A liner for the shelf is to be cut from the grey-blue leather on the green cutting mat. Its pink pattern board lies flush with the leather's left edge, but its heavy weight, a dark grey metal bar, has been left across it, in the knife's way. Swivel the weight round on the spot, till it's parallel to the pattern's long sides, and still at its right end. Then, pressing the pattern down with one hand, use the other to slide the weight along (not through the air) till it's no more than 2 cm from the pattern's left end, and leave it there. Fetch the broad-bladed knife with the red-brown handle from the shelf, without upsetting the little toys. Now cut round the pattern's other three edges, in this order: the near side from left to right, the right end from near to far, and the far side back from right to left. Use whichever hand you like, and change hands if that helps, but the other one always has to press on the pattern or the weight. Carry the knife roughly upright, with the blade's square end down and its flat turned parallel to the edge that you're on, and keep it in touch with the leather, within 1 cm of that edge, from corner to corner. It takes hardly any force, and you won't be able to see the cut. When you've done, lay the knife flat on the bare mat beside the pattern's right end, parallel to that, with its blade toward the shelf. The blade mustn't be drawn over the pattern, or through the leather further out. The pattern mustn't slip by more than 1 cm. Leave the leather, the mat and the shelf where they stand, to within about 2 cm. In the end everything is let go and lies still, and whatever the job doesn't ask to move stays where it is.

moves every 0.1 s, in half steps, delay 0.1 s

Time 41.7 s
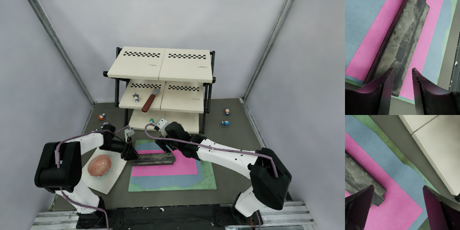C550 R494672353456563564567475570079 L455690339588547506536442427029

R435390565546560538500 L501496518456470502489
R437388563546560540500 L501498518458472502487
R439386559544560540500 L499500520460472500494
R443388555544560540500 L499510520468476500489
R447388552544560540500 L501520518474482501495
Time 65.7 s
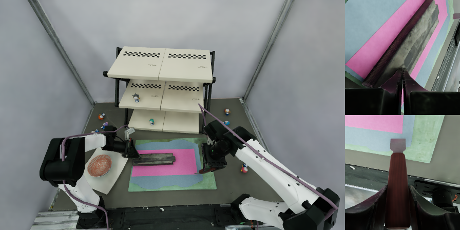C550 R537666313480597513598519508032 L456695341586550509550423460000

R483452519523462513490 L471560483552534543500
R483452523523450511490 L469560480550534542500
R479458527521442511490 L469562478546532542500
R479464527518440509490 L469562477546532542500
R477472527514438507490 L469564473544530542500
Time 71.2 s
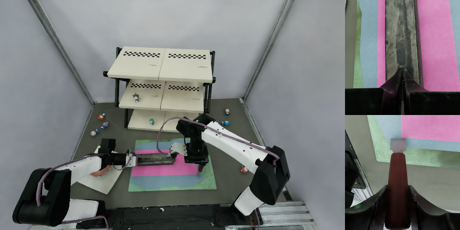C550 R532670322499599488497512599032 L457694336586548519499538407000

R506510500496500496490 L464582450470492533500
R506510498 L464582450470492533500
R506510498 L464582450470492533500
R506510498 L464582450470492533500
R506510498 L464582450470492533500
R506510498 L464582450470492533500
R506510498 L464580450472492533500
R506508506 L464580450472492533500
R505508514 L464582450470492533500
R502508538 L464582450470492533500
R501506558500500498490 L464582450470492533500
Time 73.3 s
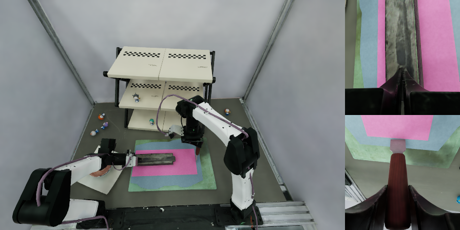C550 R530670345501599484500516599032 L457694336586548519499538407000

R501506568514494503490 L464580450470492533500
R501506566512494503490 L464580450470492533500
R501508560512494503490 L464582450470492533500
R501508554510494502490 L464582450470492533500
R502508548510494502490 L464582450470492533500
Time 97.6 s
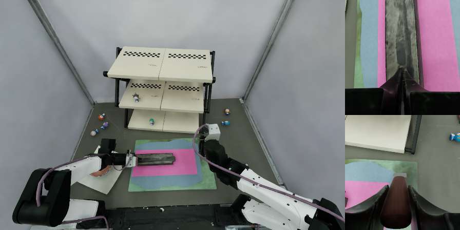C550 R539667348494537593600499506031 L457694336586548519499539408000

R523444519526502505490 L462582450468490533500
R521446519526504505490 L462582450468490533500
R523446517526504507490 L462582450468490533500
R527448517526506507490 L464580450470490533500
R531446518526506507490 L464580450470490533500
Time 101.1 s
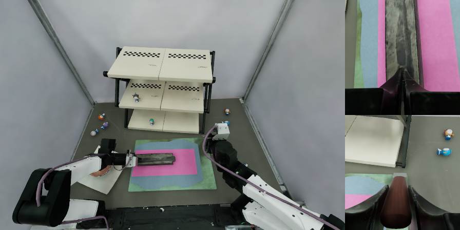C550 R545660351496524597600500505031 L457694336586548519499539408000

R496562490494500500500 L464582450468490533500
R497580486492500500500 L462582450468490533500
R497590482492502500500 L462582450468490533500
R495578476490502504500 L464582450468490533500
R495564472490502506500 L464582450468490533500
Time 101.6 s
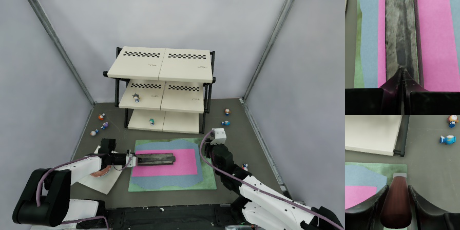C550 R546673348497531595600497505031 L457694336586548519499539408000

R498554460484502505500 L462582450468490533500
R503564442472502503500 L462582450468490533500
R503582430460500500500 L464582450468490533500
R508596422450500496500 L464582450468490533500
R510606426444500493500 L462580450470490533500
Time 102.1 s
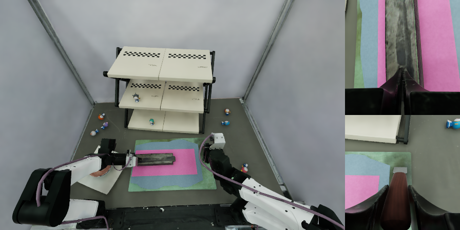C550 R545677343497537593600502503032 L457694336586548519499539408000

R509604432444498491500 L462580450470490533500
R511594440450498492500 L462582450468490533500
R511590444452496492500 L464582450468490533500
R510576452460496494500 L462582450468490533500
R508564460464498496500 L462582450468490533500
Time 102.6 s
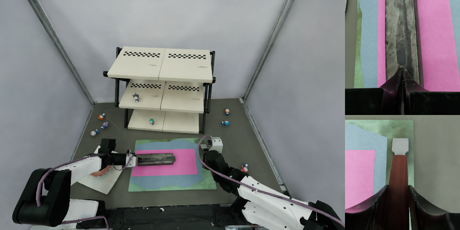C550 R545688337497556583600501503032 L457694336586548519499539408000

R508554464470498497500 L464582450468490533500
R508548468472498497500 L462582450468490533500
R508546468474498497500 L462582450468490533500
R510548468474498497500 L462582450468490533500
R507544470476498497500 L464582450468490533500
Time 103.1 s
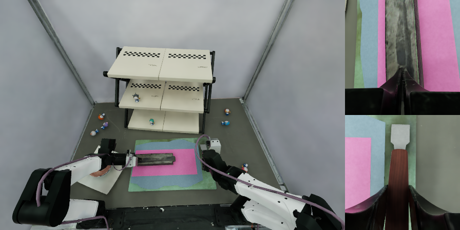C550 R544693335497564577600501503032 L457694336586548519499539408000

R509542470476498497500 L464582450468490533500
R509538472478498497500 L462582450468490533500
R509534472480498497500 L462582450468490533500
R509532472482498497500 L462582450468490533500
R509526474484498497500 L462582450468490533500
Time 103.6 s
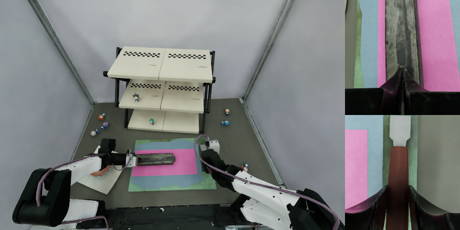C550 R544697334498568573600500503032 L457694336586548519499539408000

R509524476486498497500 L464582450468490533500
R509522478488500497500 L464582450468490533500
R509522478488500497500 L464582450468490533500
R509520480488500497500 L462582450468490533500
R509518482490500498500 L462582450468490533500
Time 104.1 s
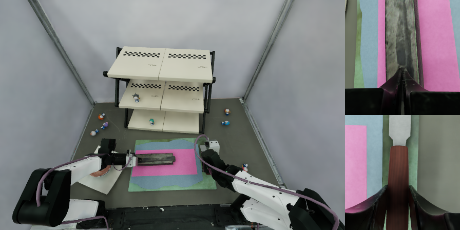C550 R544697333497570571600500503031 L457694336586548519499539408000

R509516486492500498500 L464582450470490533500
R506512490 L462582450468490533500
R506510492 L462582450468490533500
R506508494 L462582450468490533500
R506506494 L464582450468490533500
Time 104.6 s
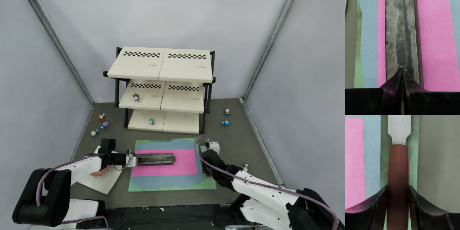C550 R545699331497572569600501504031 L457694336586548519499539408000

R504504496 L464580450468490533500
R504504498 L462582450468490533500
L462582450468490533500
L462582450468490533500
L462582450468490533500
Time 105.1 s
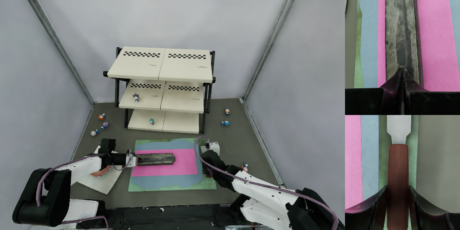C550 R545700330498573568600500504031 L457694336586548519499539408000

L464582450468490533500
R500498502 L464582450468490533500
R500498502 L462582450468490533500
R500496502 L462582450468490533500
R500498502 L464582450468490533500
L464580450468490533500
L462580450470490533500
R500496502502500500521 L466572456475492529500
R500496502502500500521 L470564461477494527500
R500486504502500500518 L479540475489496521500
R496474508 L486514489499500514500
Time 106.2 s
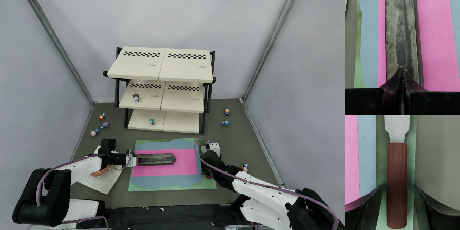C550 R546700330499574567600499504050 L457694336586548519499539408000

R496450508 L490488496503500512514
R494426510 L494460504508502508505
R495394514506500504511 L488438503508496506511
R499378514506500504511 L484420505506492504500
R512372507502500500525 L468416504506482504530
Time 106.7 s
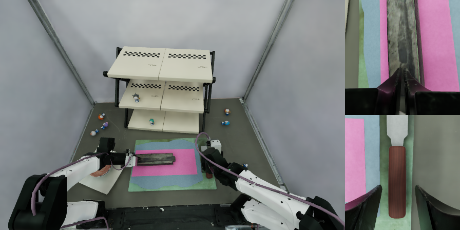C550 R546694330499574568600499503054 L457691335584551520498540408004

R522374501500498498518 L456420500500474504524
R520400495496496498519 L446428497496466504540
R516424491496494498508 L444430495494464502525
R506458490494492498505 L454440496492468502538
R500478492496492498500 L462452498492474502522
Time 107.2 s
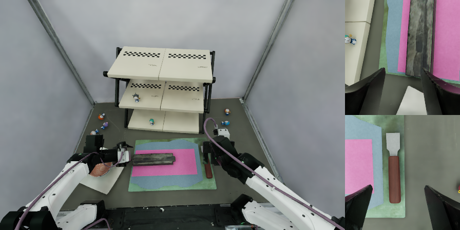C550 R549672332500572569600500500084 L449675336579550536512545411059

R496482498500494500500 L472466497492480502515
R492482504502494502500 L478474497494484502500
R490478508504494504500 L480474499498486502500
R488478509506494506500 L484474501500490502500
R487478511506496506500 L484472503502490502508
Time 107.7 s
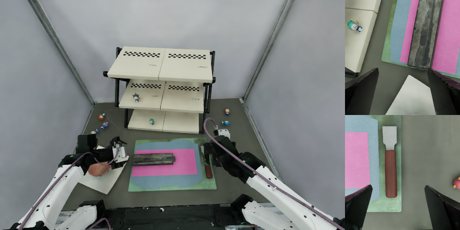C550 R550672330501574567600497502085 L445670336575551542522541412077

R492484510504496504500 L484472503502490504508
R494490508 L484470503502490504506
R496494506 L488474505504492504500
R498498504 L490480506504494502500
R498498504 L492484504
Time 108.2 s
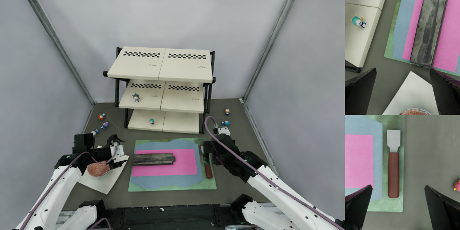C550 R549670331498574568600499504085 L443668336573551545525541412084

R498498504 L494486504
R498498504 L494486504
L496486504
L496486504
L496488504
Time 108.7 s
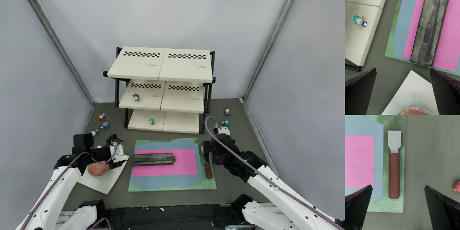C550 R549669331498573568600499504085 L442667336572551546526541413084

L498494502
hold
hold
hold
hold
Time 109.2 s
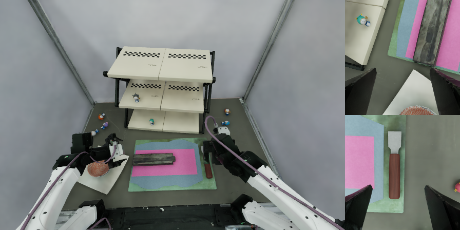C550 R549669331498573568600500504085 L442666336572551547527543414084

hold
hold
hold
hold
hold
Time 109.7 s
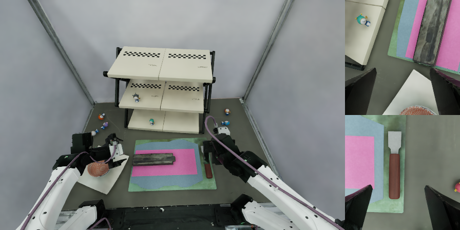C550 R549669331498573568600500504085 L442666336572551547527543414084

hold
hold
hold
hold
hold
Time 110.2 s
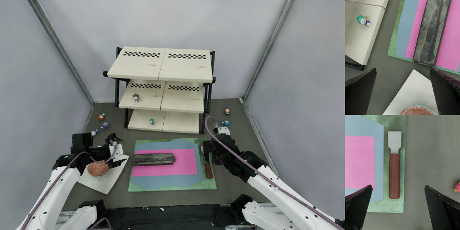C550 R549669331498573568600500504085 L442666336572551547527543414084

done
